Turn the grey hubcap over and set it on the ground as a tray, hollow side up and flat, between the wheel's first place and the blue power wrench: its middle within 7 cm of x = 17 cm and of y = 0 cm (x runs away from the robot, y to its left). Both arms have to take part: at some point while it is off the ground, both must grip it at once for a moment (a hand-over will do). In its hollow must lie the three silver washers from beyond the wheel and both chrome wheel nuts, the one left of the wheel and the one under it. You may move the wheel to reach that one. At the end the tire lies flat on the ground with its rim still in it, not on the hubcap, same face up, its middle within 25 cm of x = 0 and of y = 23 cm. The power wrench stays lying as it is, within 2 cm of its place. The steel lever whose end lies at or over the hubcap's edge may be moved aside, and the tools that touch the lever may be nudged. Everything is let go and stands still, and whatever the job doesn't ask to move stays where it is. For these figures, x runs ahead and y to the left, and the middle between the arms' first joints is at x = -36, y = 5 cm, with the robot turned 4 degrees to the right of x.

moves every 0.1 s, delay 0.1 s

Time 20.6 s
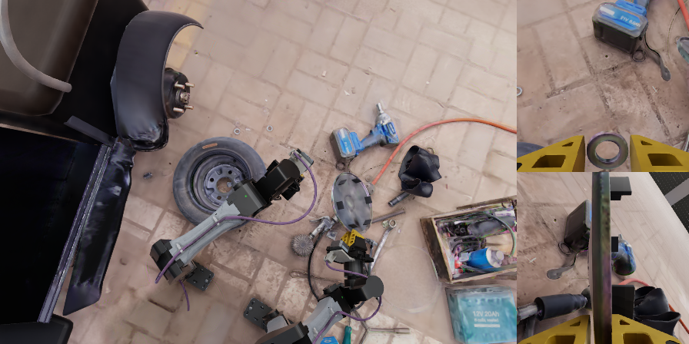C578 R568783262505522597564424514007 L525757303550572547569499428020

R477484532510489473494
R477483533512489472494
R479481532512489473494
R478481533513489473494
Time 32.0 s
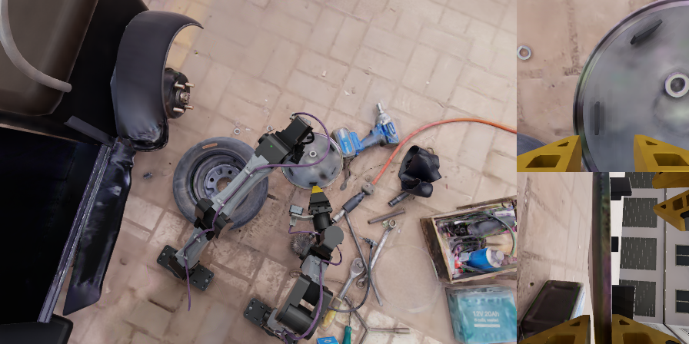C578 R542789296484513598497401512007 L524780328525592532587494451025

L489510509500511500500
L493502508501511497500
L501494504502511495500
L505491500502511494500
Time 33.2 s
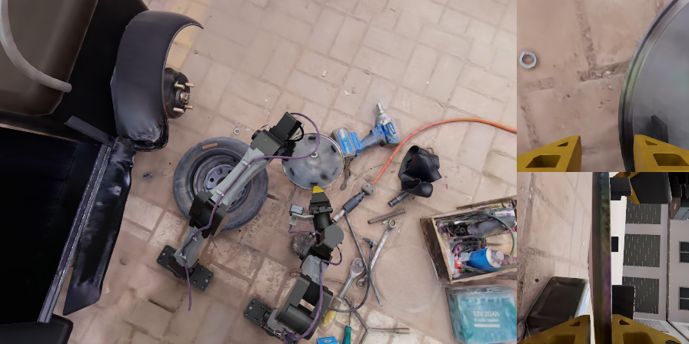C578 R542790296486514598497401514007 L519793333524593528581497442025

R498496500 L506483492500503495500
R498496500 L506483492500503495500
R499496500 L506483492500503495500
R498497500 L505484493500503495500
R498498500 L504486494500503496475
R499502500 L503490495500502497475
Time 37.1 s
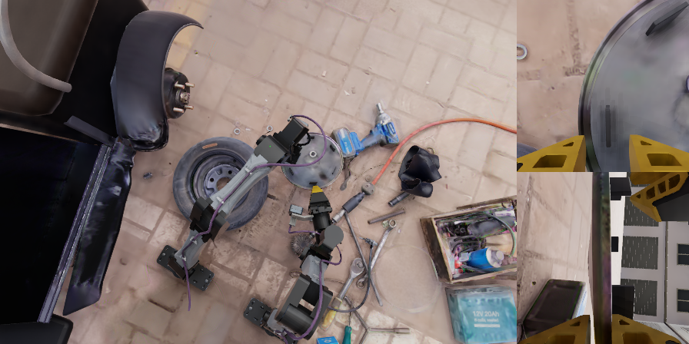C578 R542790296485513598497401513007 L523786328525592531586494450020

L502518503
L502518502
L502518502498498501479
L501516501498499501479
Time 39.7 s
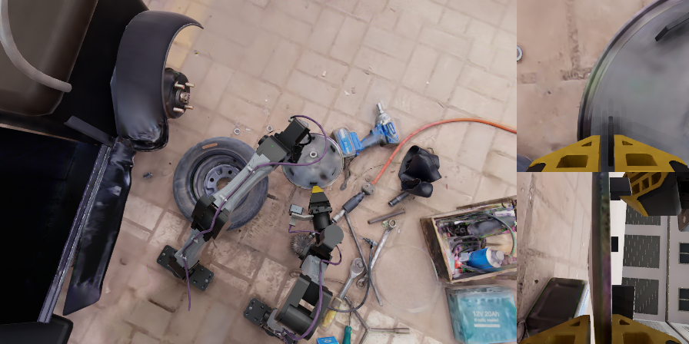C578 R542790296486514598497401514007 L524790330524592532587494452008

R499498500 L500500498
R499498500 L501500498
R499498500 L501500498
R499498500 L501503498
R499498500 L501505498
R499498500 L501508497
R499498500 L501510497
R499498500 L500509497
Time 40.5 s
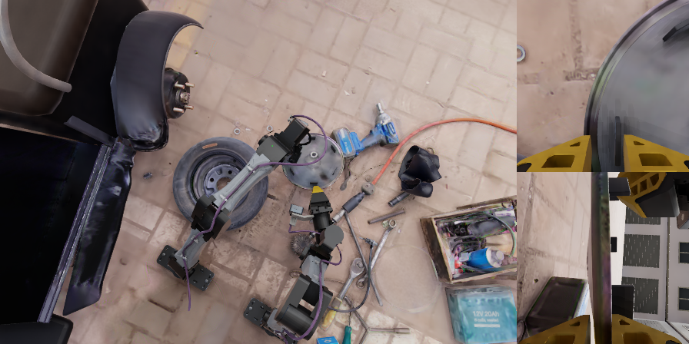C578 R542790296486515598497401514007 L523791330523592532587494452013

R499497501 L500506497
R499496501 L500504497
R500496501 L500503497
R500496501 L500503497500501500486
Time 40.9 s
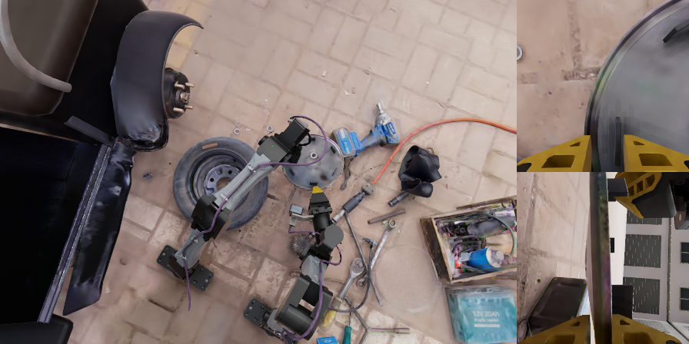C578 R542791296486515598497401515007 L524792330524592532587494452013

R500496501 L500502497500501500486
R500496501 L498500499
R501496501 L496499500
R501496501 L496499499
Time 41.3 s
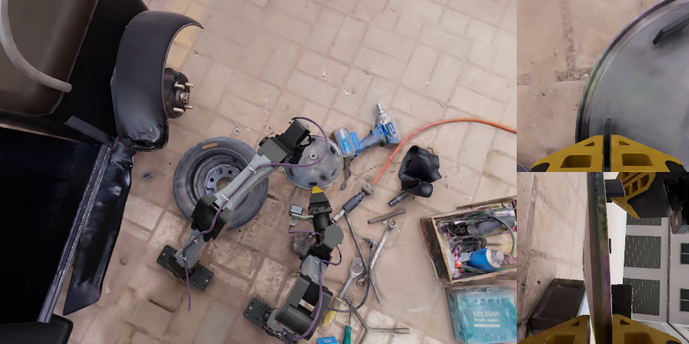C578 R542791296485515598497401515008 L525793329525592531587493451000

R501496501 L496499499
R501496501 L496499500
R501496501 L497498500
R500496501 L497498500
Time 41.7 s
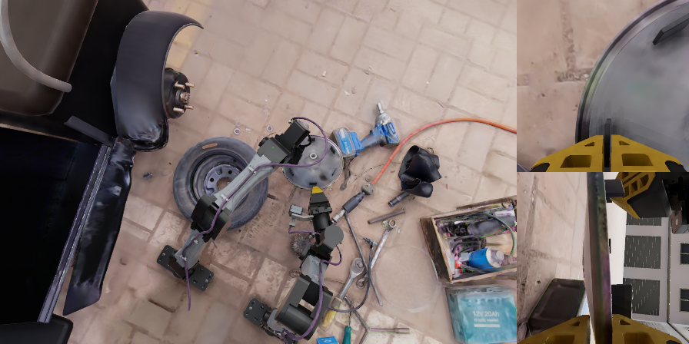C578 R542791296485515598497401515008 L525793329525591531587493451000

R500496501 L498498500
R501497501 L498498500
R501496501 L499498500
R501496501 L499498499
R501496501 L499498499
R501496501 L499498500
R501497501
R501497501
R501497501
R501497501
R501497501 L499499499499499500521
R501497501 L499499499499499500521
R501497501 L500499499499500500515
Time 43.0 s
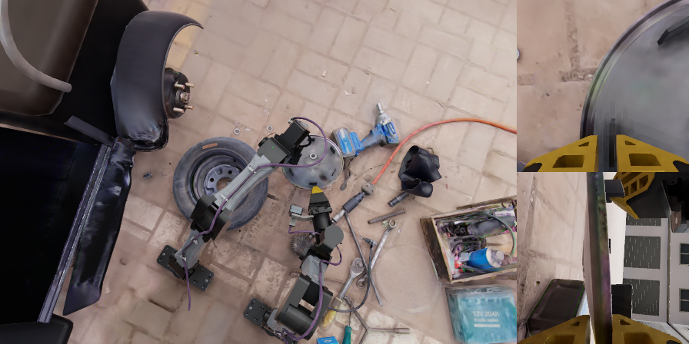C578 R542791296485515598497401514008 L523793330524592533587495452012

R500497501 L504499497
R500498501 L504499497
L504501497
L503503497
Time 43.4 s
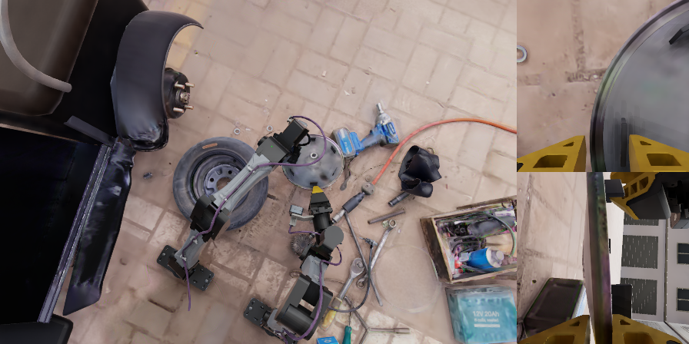C578 R542790296486513598497401513008 L523792331523591533588495452020

L503503497
L503504497
L503504497
L503503497
L503503497
L503503497
L503503497
L503503497
L502503498
L502503498
L502503498
L502503498
L502503498
R500502500 L502502499
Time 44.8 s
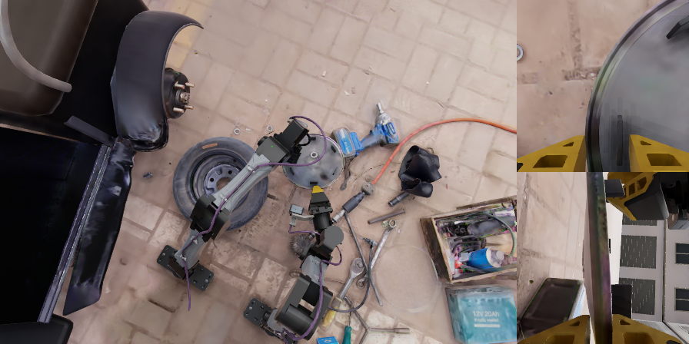C578 R542788296486512598496401511008 L523792329524592531587494451020

R499509497497500501493 L501497505503499499500
R499509497497500501493 L500497505503499499500
R499509497497500501493 L501497505503499499488
R499509497497500501493 L501498505503499499488
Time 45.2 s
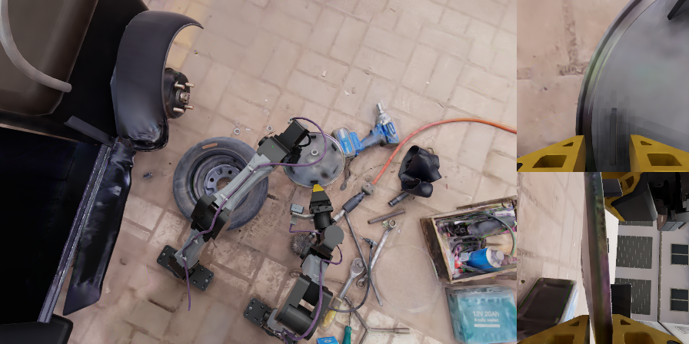C578 R542787297486511598495401510008 L523793329524593529587493451017

R499509497497500502493 L500498505503499499493
R500509497497500502493 L497498506503498500500
R500509497497500502493 L497497506503499500500
R500507497 L498496506503499500500
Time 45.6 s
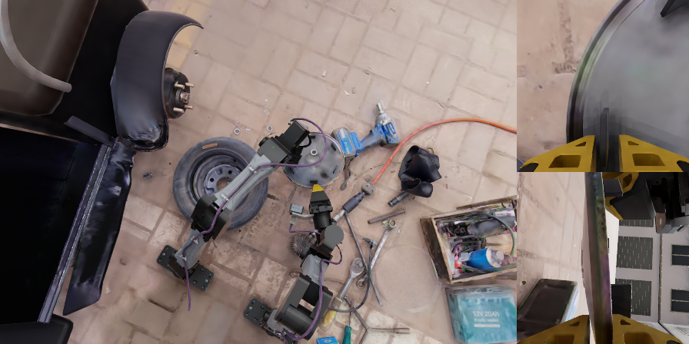C578 R542788297485511598495401511008 L524794328524593528587492451008

R500507497 L498495506504499500492
R500507497 L498495506503499500492
R499506498 L497495505503502501493
R499504499 L496495503503502502494
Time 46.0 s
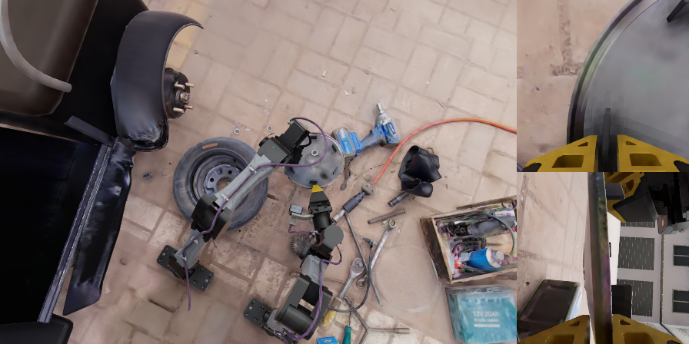C578 R542788296485512598495401511008 L525794328525592529588490454006

R499504499 L496495503503502502495
R500503499 L496495503503502502495
R500503499 L496495502502502502495
R500503500 L496495502502502502495
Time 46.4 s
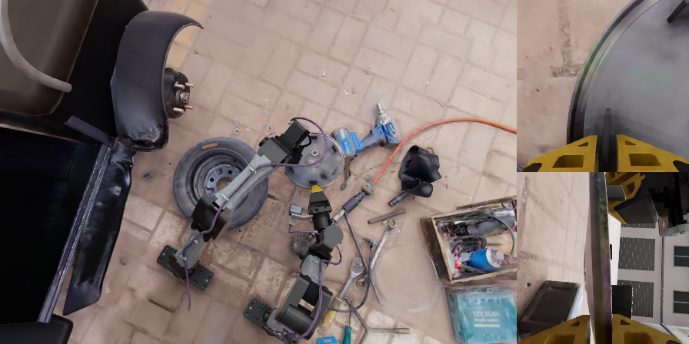C578 R541789296484512598495401512007 L525794328526592529588491453005

R501502500 L496496501
R502502500 L497495501
R502501500 L498496500
R503501500 L498497500
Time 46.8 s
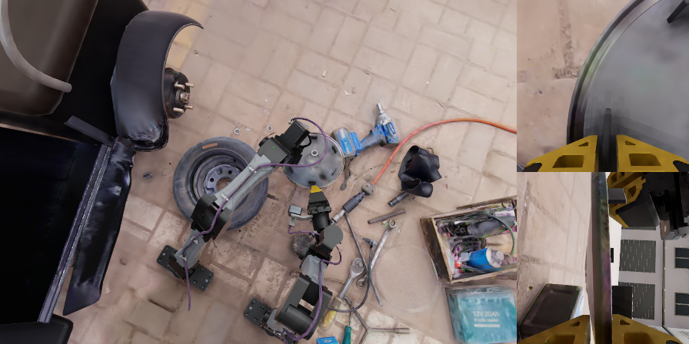C578 R541789296483512598496401512007 L525794329525592530587492451005

R503501500 L499497501
R504501500 L499497501
R504501500 L500497500
R503501500 L500497500
R503501500 L500498501
R503501500 L499498501
R503501500 L500498500
R502501500 L500498500
R502501500 L500498500
R502501500 L500498500
R502501500 L500498500
R502501500 L500498500
R502501500
R502501500
R502501500500501499524
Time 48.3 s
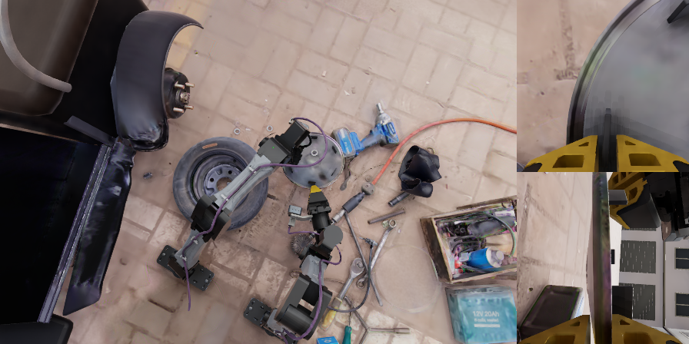C578 R540789296483512598497401512007 L525793329525592531587493451005

R502501500500501499524
R502501500500501499517
hold
L501500499499498499500
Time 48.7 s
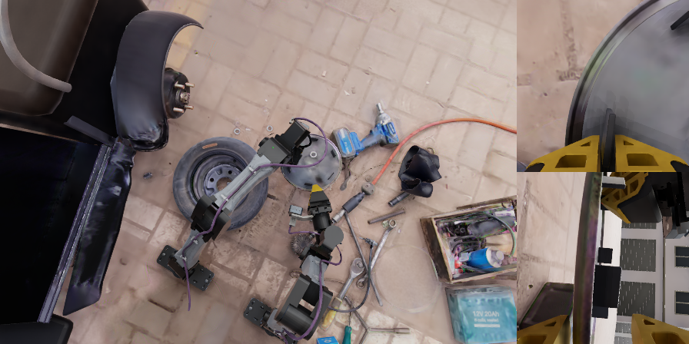C578 R541789296484512598497401512030 L524793329525592531586494449004

L501500499499498499500
R500500486499500501500 L501500500499498499497
R502498471498500502500 L501500500499497499497
R502497457498500503500 L502499500499498498497
R494494464498498503500 L505497503501498496497
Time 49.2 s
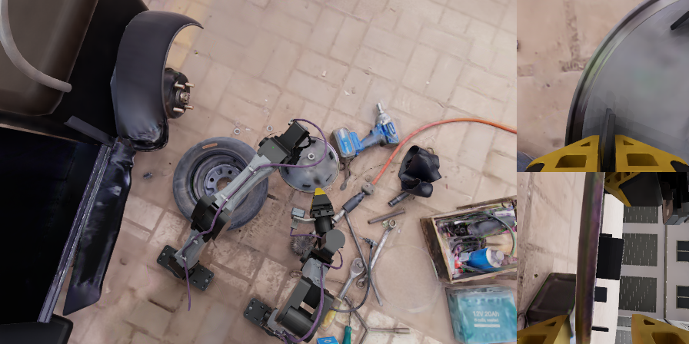C578 R546788290491512599497401512030 L522794327521593529586497449004

R481499470494495510500 L508496505501498495497
R472507473489493517500 L509496505502498495497
R468514474485493523500 L513505501503506495497
R468519476483494527500 L518514498504514496497
